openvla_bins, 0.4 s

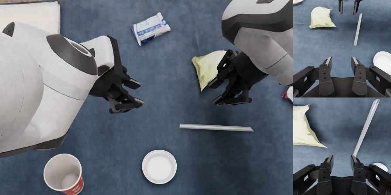R 170 -14 844, -44 45 78, 12 89 -45, 36. L -27 -9 820, 63 25 74, 19 87 -46, 40. Camera 842, 0 -45 -89

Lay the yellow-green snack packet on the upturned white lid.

146 106 139 132 142 118 109 169 113 146 125 108 135 121
